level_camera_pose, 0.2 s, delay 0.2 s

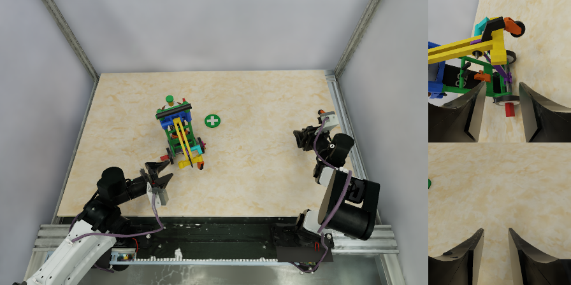R 288 830 512, -32 18 93, 94 15 30, 31. L -180 792 347, 85 22 48, 15 76 -63, 44. Camera 946, -3 87 49, 100 4 0
R572707378468518593594515530031 L455698337585522548515576437044

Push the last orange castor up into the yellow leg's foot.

R582709384470521593595510529030 L456696336586522545514576437044
